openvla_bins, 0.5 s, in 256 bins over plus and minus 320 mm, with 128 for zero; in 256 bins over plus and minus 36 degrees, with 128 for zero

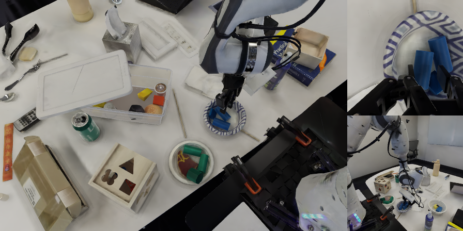R 189 -28 881, -2 71 70, -69 50 -52, 38. Camera 830, 0 -46 -89

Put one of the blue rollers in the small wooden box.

128 133 134 128 128 129 108
